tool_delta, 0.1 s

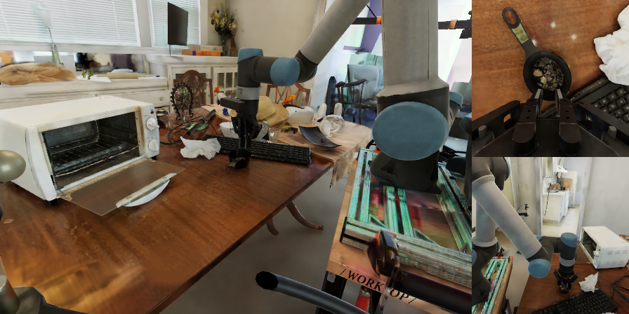R 45 296 784, 0 100 0, -66 0 75, 21. Camera 374, 2 41 91, 100 -4 0

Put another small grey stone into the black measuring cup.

R473494473500500500499
